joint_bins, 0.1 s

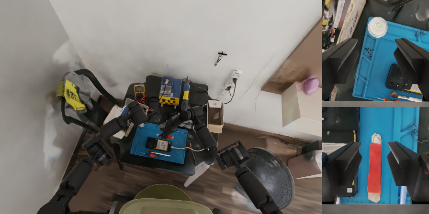R joints -29 108 64 -29 32 80 -57, 508 40 58, 3 36 -93, 99 -10 -1, 33. L joints -145 -97 145 -71 -32 104 -61, 549 183 126, 17 2 -99, 9 -100 0, 46. Camera 79 26 1257, 46 2 -89, 6 -100 1

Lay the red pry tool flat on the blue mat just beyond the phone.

129 128 128 125 128 131 130 182 128 128 128 128 128 128 128 153
